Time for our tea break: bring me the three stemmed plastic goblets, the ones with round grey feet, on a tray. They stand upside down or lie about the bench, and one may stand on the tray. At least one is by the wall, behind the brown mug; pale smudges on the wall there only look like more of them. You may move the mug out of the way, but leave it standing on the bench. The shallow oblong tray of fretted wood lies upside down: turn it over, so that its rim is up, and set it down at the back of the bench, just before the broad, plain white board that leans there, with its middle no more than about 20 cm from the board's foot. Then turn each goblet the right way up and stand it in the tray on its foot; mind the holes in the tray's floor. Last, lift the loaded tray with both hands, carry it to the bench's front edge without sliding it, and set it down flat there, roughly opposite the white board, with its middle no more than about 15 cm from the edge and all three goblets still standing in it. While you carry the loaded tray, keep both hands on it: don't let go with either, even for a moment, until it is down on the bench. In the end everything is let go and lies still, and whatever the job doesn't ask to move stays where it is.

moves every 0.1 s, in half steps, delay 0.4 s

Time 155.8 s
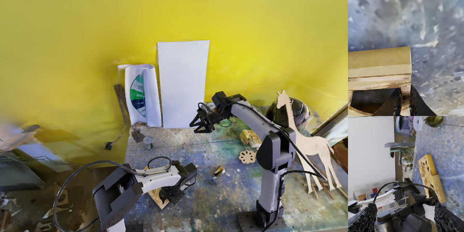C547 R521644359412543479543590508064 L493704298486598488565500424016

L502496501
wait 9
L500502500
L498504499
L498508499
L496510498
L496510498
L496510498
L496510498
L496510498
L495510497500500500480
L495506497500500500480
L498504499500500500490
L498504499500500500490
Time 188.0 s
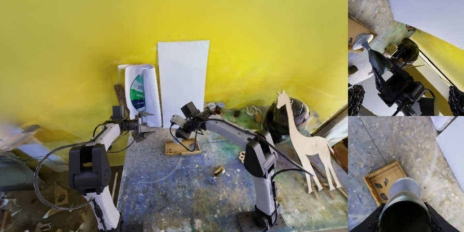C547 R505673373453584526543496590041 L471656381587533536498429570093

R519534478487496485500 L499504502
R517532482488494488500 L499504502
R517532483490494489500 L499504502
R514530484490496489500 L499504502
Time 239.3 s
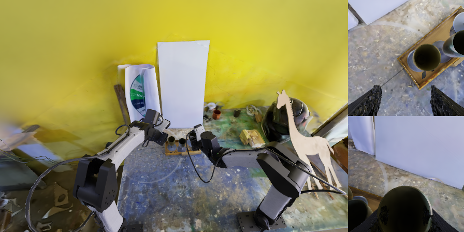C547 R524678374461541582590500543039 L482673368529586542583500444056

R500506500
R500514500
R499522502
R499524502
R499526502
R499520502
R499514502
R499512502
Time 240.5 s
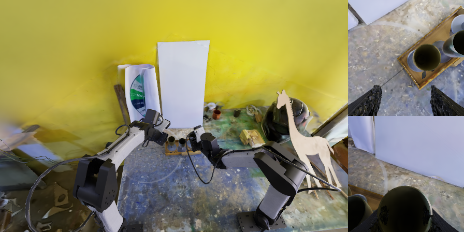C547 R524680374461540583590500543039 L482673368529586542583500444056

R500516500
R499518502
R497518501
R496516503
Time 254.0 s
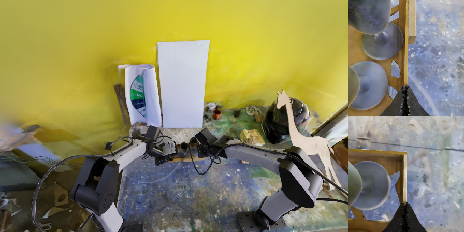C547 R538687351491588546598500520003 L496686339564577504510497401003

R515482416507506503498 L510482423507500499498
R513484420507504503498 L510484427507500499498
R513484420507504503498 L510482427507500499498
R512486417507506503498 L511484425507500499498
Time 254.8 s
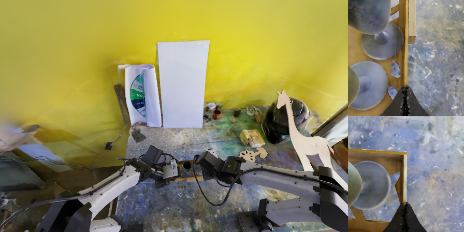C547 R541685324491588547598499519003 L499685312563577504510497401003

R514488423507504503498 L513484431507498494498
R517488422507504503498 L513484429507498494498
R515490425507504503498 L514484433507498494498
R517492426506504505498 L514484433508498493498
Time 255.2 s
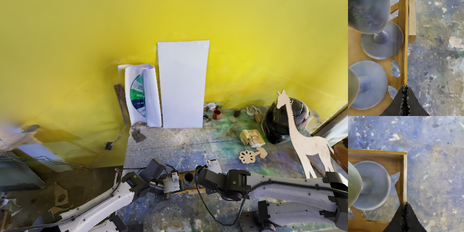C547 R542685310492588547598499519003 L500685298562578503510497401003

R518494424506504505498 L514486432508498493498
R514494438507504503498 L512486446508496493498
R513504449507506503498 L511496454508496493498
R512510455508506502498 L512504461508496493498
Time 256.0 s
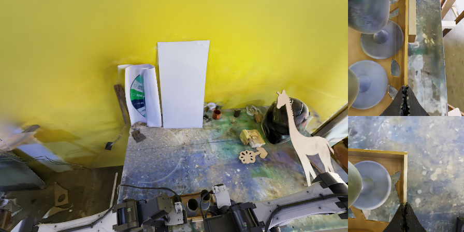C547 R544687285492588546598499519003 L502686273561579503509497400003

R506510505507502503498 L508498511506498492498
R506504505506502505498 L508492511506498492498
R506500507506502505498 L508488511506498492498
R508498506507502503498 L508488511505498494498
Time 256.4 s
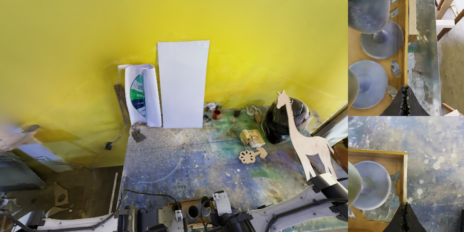C547 R544690281493588547598498519003 L502691269562579503509497400003

R508498506507502503498 L508488511505498494498
R508498506507502503498 L508488511508498493498
R507502508507502503498 L507492510505498494498
R506504507505502503498 L507496510505498494498
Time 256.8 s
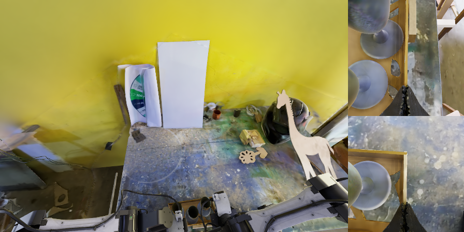C547 R544691281493588547598498519003 L502692269562579503509497400003

R506514507 L507508508505498494498
R504524506 L508518506505500494498
R504532506 L506526507504498495498
R502532505 L506528507
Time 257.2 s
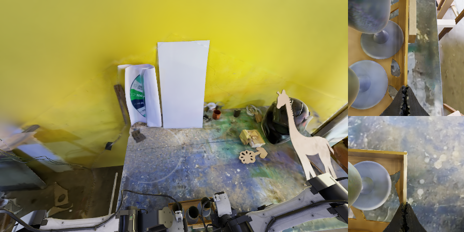C547 R545692281492588548598499518003 L502692269562578504509498400003

R502526505 L504522506
R502522505 L504518506
R500520504 L503514508
R502520505 L503514508
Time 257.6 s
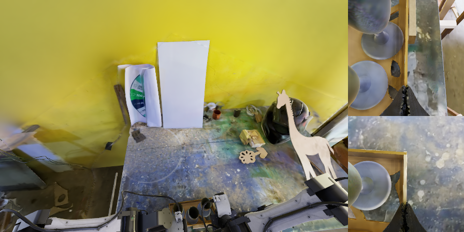C547 R545696281491587548598500518003 L503696269563577504509498400003

R502518505 L506514507
R502516505 L506512507
R502514505 L506512507
R502510505 L503506508
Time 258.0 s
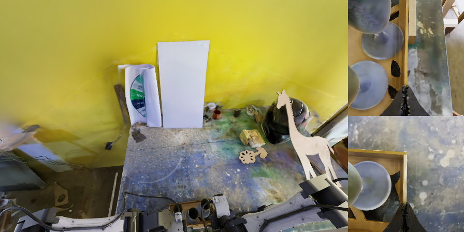C547 R545700281491587548598500518003 L503699269563577504509498400003

R502508505 L502504505
R501506503 L502502505
R501506503 L501502503
R501506503 L500502504
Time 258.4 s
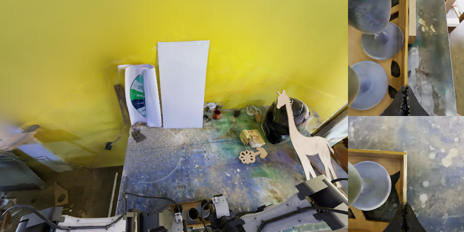C547 R545702281491587549598499518003 L503701269564577505509499400003

R501506503 L500502504
R501504503 L500502504
R502504501
R502504501
hold
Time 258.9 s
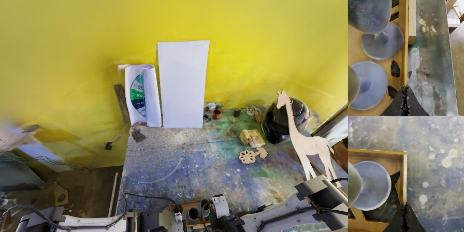C547 R545702281491587549598499518003 L503702270564577505509499400003

hold
R502502501500500500514 L502500501500500500514
R502502501500500500514 L502500501500500500514
R502502501501500498510 L502500501500500500510
R512500503501498494500 L504496500
R512500503502498492500 L506494501
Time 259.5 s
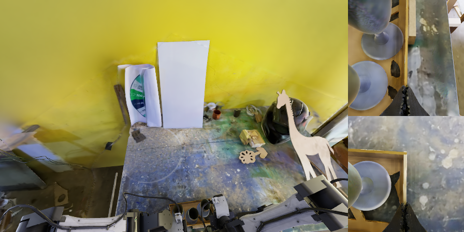C547 R545702282491586550598500518004 L503702270564577506509500400004

R512500503501498494500 L504494500
R513494501501498494500 L500490500
R512488497501498494500 L498486499
R515476492501498494500 L487474499
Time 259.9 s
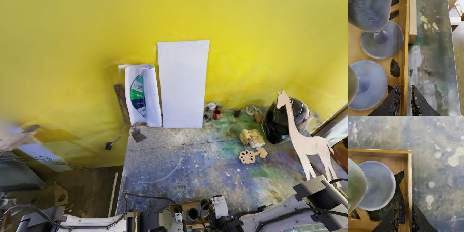C547 R544703281489587549599503517015 L503702270563577506509500400015

R513462486 L478464499
R510444478 L466454497
R507430475 L460446497
R521414474 L447432495498500508500
R537402478 L434424491498502510500
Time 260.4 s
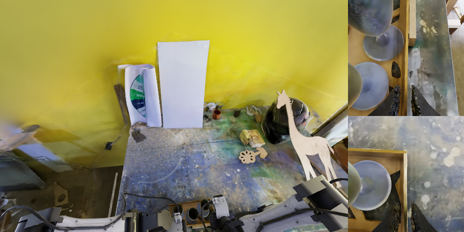C547 R545702281491586550598500517015 L503700270565576506509500400015

R549394481501504494500 L423422490499502513500
R557392487502504492500 L416428487497504516500
R556414493502504490540 L424450484495506520540
R553434500503506488540 L435470483493506519540
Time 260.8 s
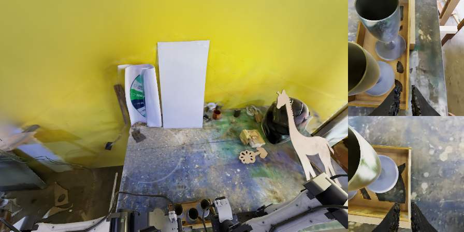C547 R545693277488586549598503519015 L499689270569572508510501401015

R542460504501506487540 L451490482494506517540
R531474504500504491539 L466496482495506511539
R524482500498502495529 L480494486497506507529
R519484498497502496509 L487488490496506503510
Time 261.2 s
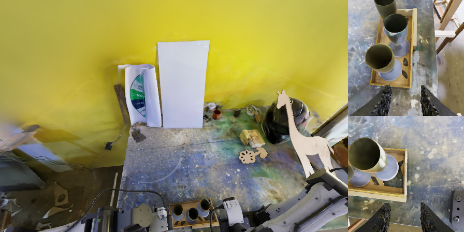C547 R548679273487586549598504520045 L491676271569572510512502401045

R515486496 L491486491
R514486498 L492484489498506499500
R511488496 L493486490
R508492497 L496492494
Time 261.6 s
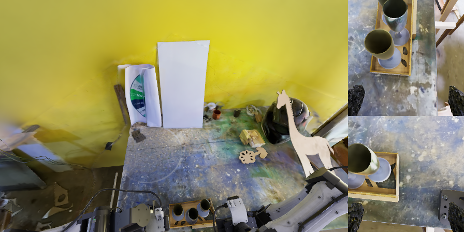C547 R551677274490585551598501518093 L487677270564576509512501401093

R504498497 L497498496
hold
hold
hold
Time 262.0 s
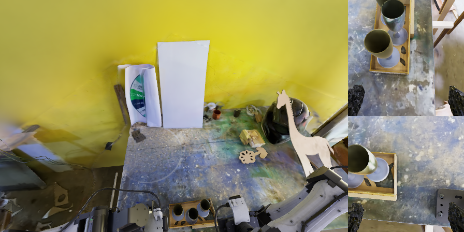C547 R553675274491586550598500517093 L487675269564576508511501401093

hold
hold
hold
hold
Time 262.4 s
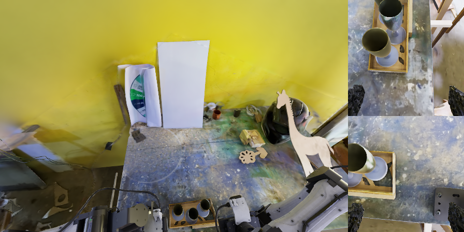C547 R553675274492586550599500517093 L486675269564577506510500400093

hold
hold
hold
hold
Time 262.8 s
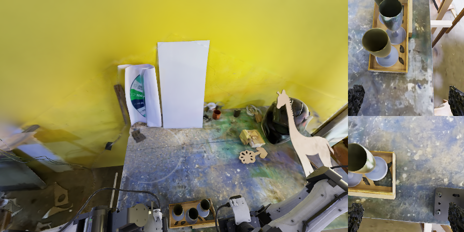C547 R553675274492586550599500517093 L486675269564576506510500400093

hold
hold
hold
hold
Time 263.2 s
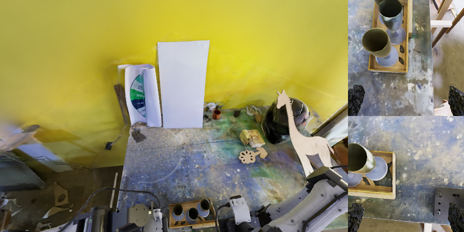C547 R553675274492586550599500517093 L486675269564576506509500400093

done
